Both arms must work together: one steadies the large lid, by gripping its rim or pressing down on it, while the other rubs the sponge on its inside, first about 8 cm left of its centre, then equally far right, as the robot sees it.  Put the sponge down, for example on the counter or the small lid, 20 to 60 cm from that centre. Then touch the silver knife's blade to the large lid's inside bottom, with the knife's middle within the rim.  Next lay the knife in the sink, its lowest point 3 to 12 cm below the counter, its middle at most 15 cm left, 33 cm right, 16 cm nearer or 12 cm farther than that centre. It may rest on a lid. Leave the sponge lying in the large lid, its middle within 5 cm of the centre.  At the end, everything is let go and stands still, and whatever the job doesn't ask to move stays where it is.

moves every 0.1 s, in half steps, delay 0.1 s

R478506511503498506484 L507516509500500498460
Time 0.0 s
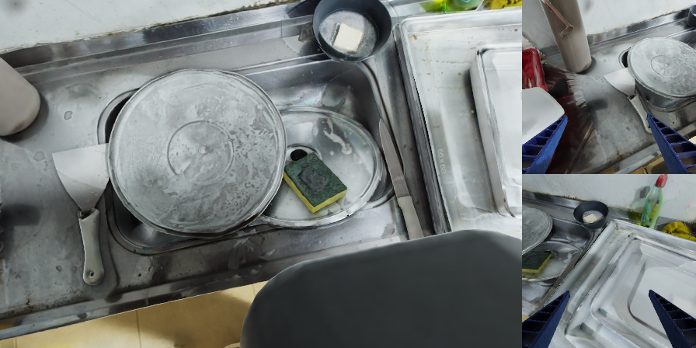C574 R607632299457558569585500553104e621550201 L401631258514557581598501483103e425592146

R455512524504494515484 L512532518502502496460
R420522540507490525491 L528554532503504494460
R403528550508490529500 L535568543503504492460
R390532552506490531500 L548574551505506491460e473542525
R390532552504490529500 L551574555505508493460e472550529
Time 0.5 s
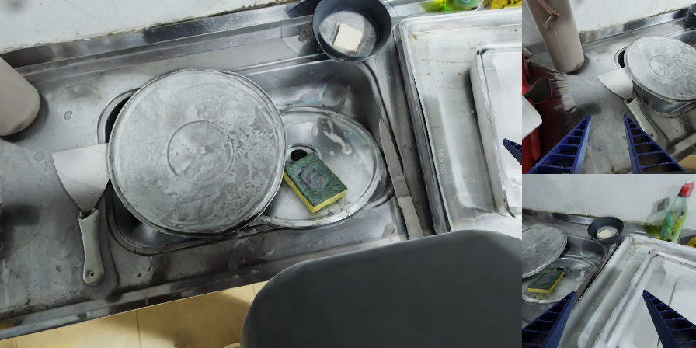C574 R591637308443546569580512558089e630560208 L406643265517555582598498481036e422596149

R393534551503490525500 L559566560507510493472
R395536547499492520500 L561562560507512493489
R404536542496494516500 L565556561505514495500
R408534539494494513500 L566550563502514496500
R417532534491496507500 L572542564500518498500
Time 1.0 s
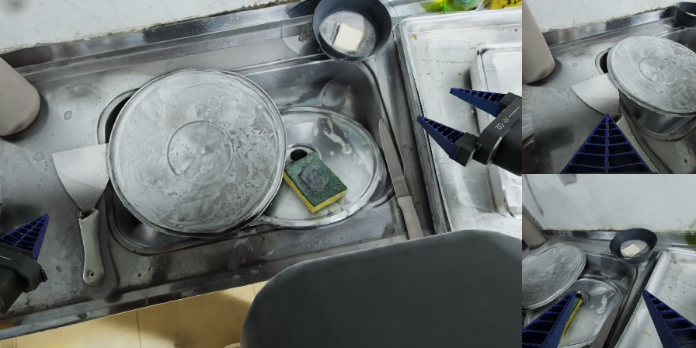C574 R565646320431534564573526564089e638579228 L420659280528550582596494472000e412606161

R424532528488496500500 L576536564496522498500
R431530519484496496500 L575524562488526500500
R438530514483498494500 L571514558479530503500
R443526507483498490500 L551504541473528505500
R445524501480498485500 L531502524467524506500
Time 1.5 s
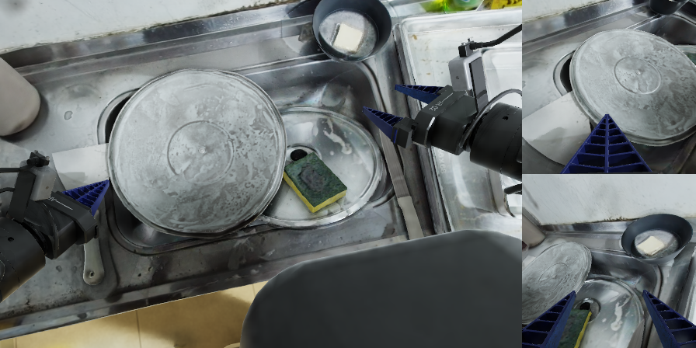C574 R547654326431543558572534560089e637587246 L439666294545558568587489453000e398605184

R448526493477498479500 L515500512475516505500
R449526485473498474500 L505496509485510504500
R449524471468496470500 L500502500492504501500
R452522464464496463500
R458516452463496459500
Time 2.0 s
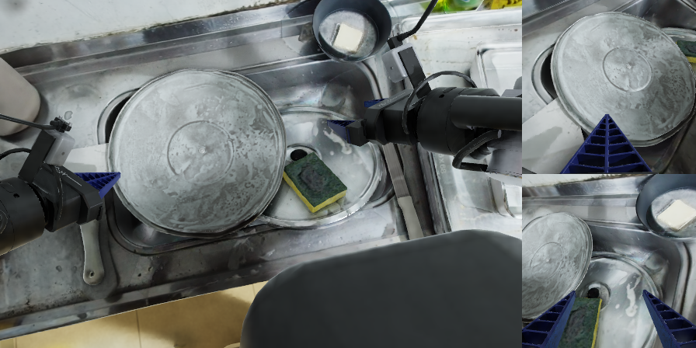C574 R536662322445572542580531552089e628590264 L442666297549569553582483446000e394601199

R461512443461496457500
R463510427461494455500
R462508417464492453500
R470504432474492466500
R480500453483494478500
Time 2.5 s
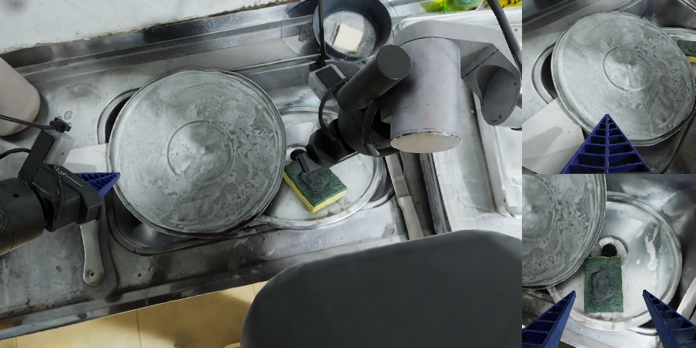C574 R526666303478597511587515548089e604599287 L442666297549569553582483446000e394601199

R495500479491498489500
R497500496
hold
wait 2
R502520498502500500500 L500520500
R502538498506498503500 L498540498
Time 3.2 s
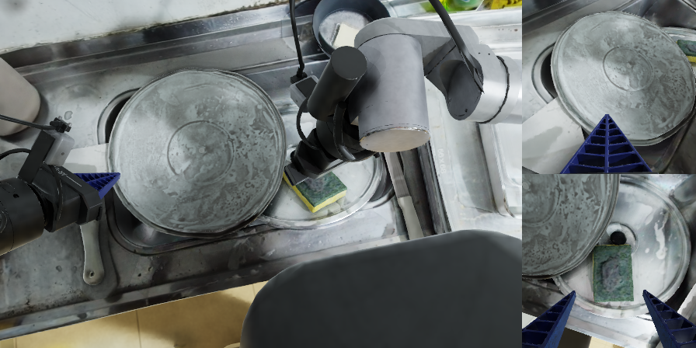C574 R524667299484599506587511549089e597600290 L442667297549569553582483446000e394602199

R501554494506496503500 L500548498
R501562494505496505500 L500546500
R499556492 L500534502
R499548494 L499522504
R496536499 L499514506
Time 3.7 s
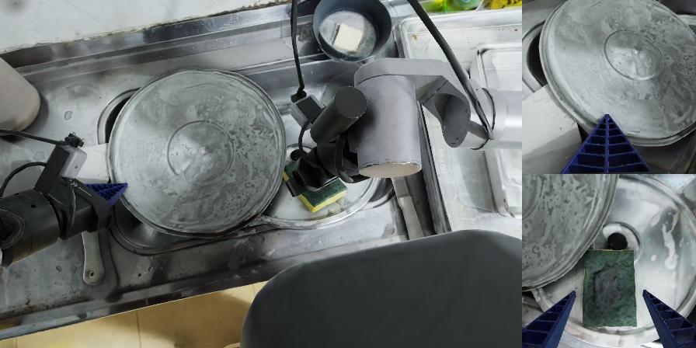C574 R525679299481598510585512551089e599607288 L442678296549570552582482446000e396609198

R498528500 L500518502
R498514500 L498514500
R498506498 L497512496
L497510496
L497510496
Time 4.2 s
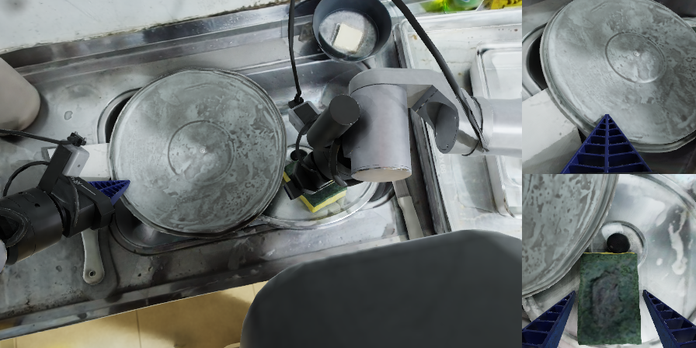C574 R524684299481598509585512551089e599610287 L442679297550568553582483446000e397611199

L495510493
L495510493
L495510493
L495510493
L495510493
L495510493
L495510493
L495510493
L495510493
R500500500500500500460 L495510493
R500500500500500500460 L495510493
R500500500500500500460 L495510493
R500500500500500500460 L495510493
R514486498500500500460 L495510493
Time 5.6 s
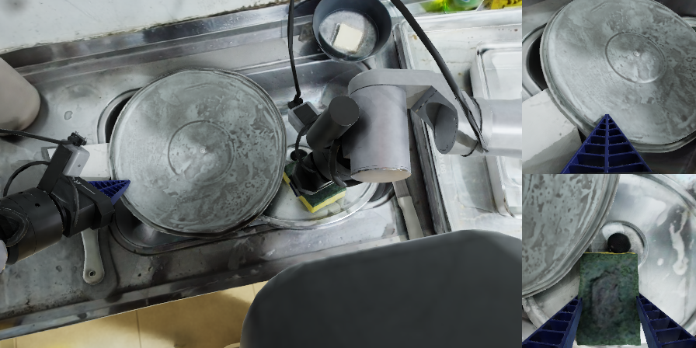C574 R524684299481598509585512551065e599609287 L442679297550568553582483445000e397611199

R529474496500500500460 L495510493
R520434499 L495510493
R502402498 L495510493
R442424513509496507490 L495510493
R395462519513492512490 L495510493
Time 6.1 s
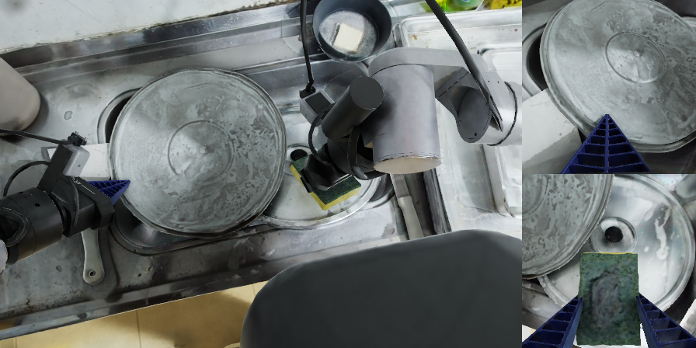C574 R526671298481598510585512551064e600605288 L442679297550568553582483445000e397611199

R373490514512490516490 L495510493
R375500518512492514490 L495510493
R375504514510492513490 L495510493
R373504518512494514490 L495510493
R375506518512494514490 L495510493
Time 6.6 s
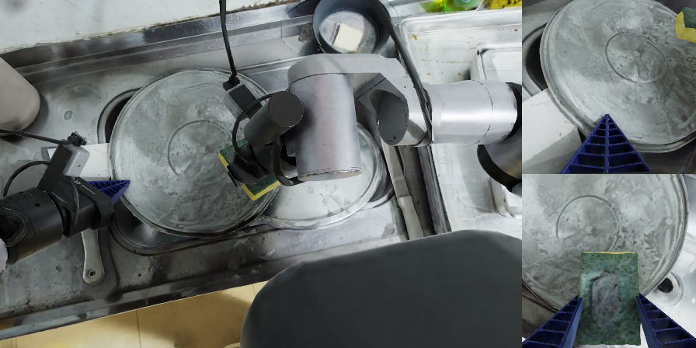C574 R494669302467593518579516559064e578610292 L442679297550568553582483445000e397611199

R373506516512492514490 L495510493
R385514517513492512490 L495510493
R395522515511494511490 L495510493
R407532514509496509490 L495510493
R412538513509496509490 L495510493
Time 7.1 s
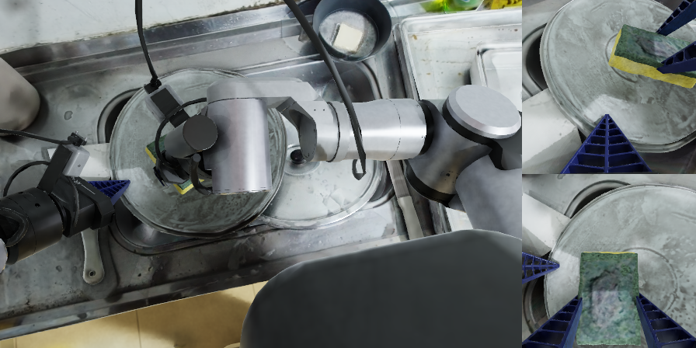C574 R463672306455586526573519566064e558615290 L442679297550568553582483445000e397611199

R436536510507496507490 L495510493
R461530507503498504490 L495510493
R485526508e488494498 L495510493
R496524503e498490504 L495510493
R504514502 L495510493
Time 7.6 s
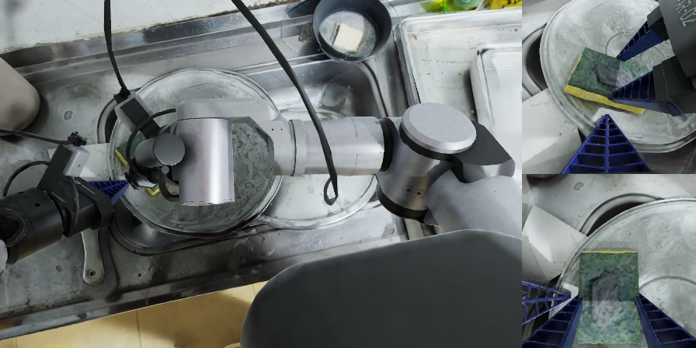C574 R450679307450582528570520569064e549618286 L442679297550568553582483445000e397611199

R506508503 L497510494
R506508501 L497510494
R506506501 L497510494
R506506501 L497510494
R506506501 L497510494
R506506501 L497510494
R506506501 L497510494
R506506501 L497510494
R506506501 L497510494
R506506501 L497510494
R506506501 L497510494
R506506501 L497510494
R515506512502500498490 L497510494
R522506521504500499490 L497510494
R528508530508502497490 L497510494
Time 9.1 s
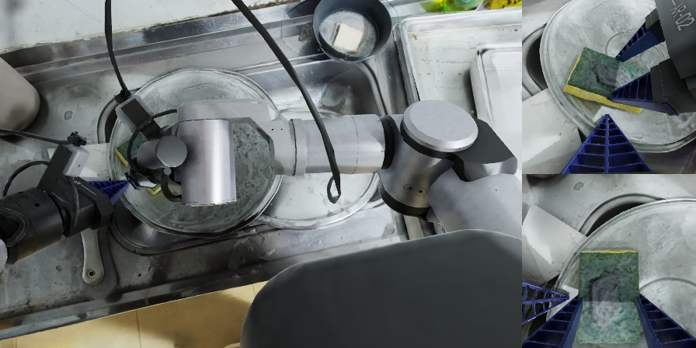C574 R451680308449581529569519569064e549617287 L442679297550568553582483446000e397611199

R530510530509502493490 L497510494
R513506506501502496490 L497510494
R498502488494502499490 L497510494
R485498476492500501490 L497510494
R478498469492498501490e480484499 L497510494
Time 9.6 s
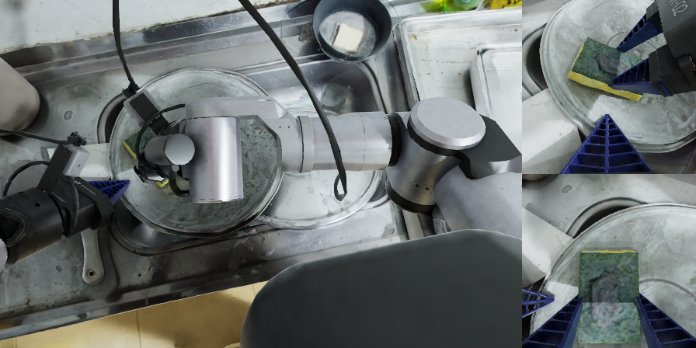C574 R453680311450581531570517569064e551617288 L442679297550568553582483446000e397611199

R495504489496500499490e495486505 L497510494
R514510514504500499490 L497510494
R527510528506502497490 L497510494
R530510530509502495490 L497510494
R513506510502500496490 L497510494
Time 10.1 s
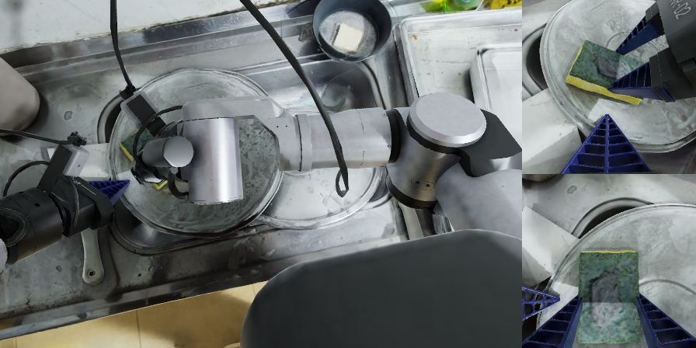C574 R453680311449580531570517570064e551615288 L442679297550568553582483446000e397611199

R496502487494500499490 L497510494
R485498474490500501490 L497510494
R478496467492500501490 L497510494
R497504492498500500490 L497510494
R516510518504500501490e515492508 L497510494
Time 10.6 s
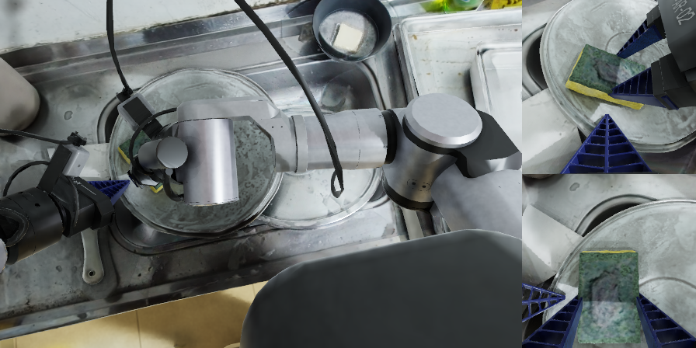C574 R451680308450581529570519569065e550615288 L442679297550568553582483446000e397611199

R546514532507510491490e521490511 L497510494
R570518535508518483490 L497510494
R588522521504522472490 L497510494
R601522513501524464490 L497510494
R608514506501526458490 L497510494
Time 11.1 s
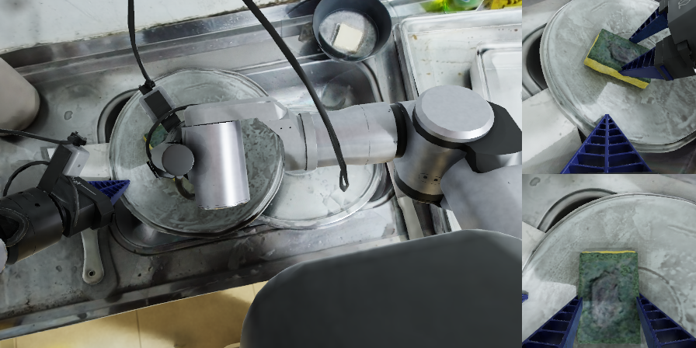C574 R464682314464585538579507560064e552613290 L442679297550568553582483446000e397611199

R608508504502528456490 L497510494
R600500507504526466490 L497510494
R597496511506526472490 L497510494
R581496516504518482490 L497510494
R560498520505512493490 L497510494
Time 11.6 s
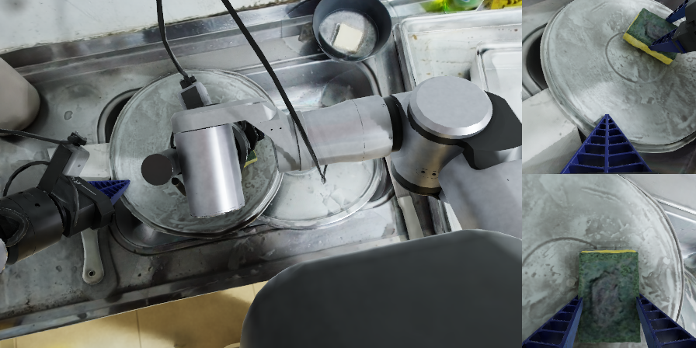C574 R487681317498589546590481540064e550609290 L442679297550568553582483446000e397611199

R524502505502506498490 L497510494
R496506487496502498490 L497510494
R478508479494500499490e474486497 L497510494
R473508474492500503490e474484497 L497510494
R495508491498500500490 L497510494
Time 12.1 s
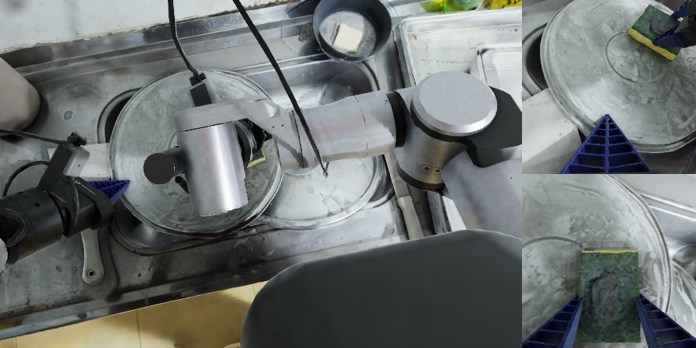C574 R489681317501589546591480537064e550607291 L442679297550568553582483446000e397611199

R517506506502500496490 L497510494
R530500516 L497510494
R537496523502500496490 L497510494
R517502506 L497510494
R492506487498502498490e482488498 L497510494
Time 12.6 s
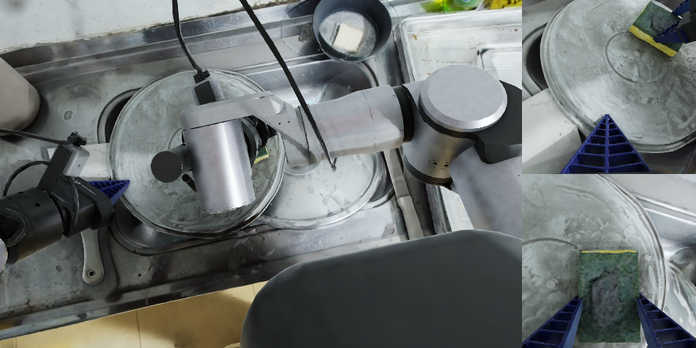C574 R492680319501588547591479537064e551605292 L442679297550568553582483446000e397611199

R477508477494502499490e474488495 L497510494
R473508476494500503490 L497510494
R495508491496498501490 L497510494
R516506504500498498490 L497510494
R527502512 L497510494
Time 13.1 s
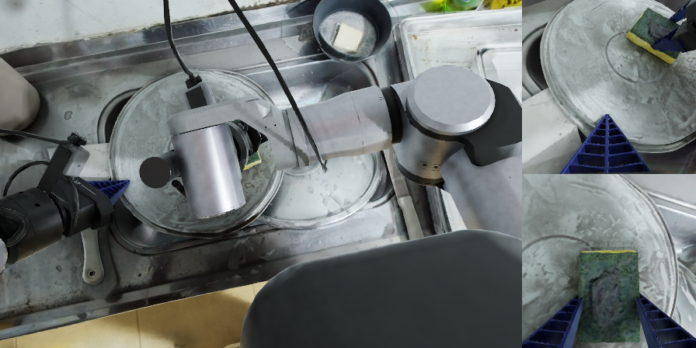C574 R488681316500589546591481537065e549604291 L442679297550568553582483446000e397611199

R528500514502502496490 L497510494
R523502511 L497510494
R514504504 L497510494
R510504501 L497510494
R510504501 L497510494
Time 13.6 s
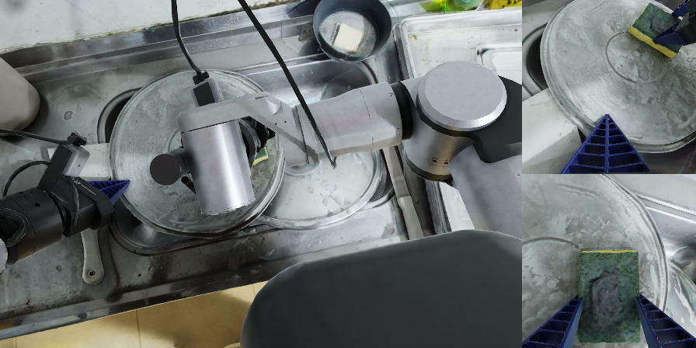C574 R491681318501588547591479537065e551603292 L442679297550568553582483446000e397611199

R508504501 L497510494
R508504501 L497510494
R508504501 L497510494
R506502501 L497510494
R506502501 L497510494
R506502501 L497510494
R506502501 L497510494
R506502501 L497510494
R506502501 L497510494
R506502501 L497510494
R506502501 L497510494
R506502501 L497510494
R504502499 L497510494
R504476499 L497510494
R504450499 L497510494
R528434485491500505490 L497510494
R553430466481500510490 L497510494
R585456452472502513490 L497510494
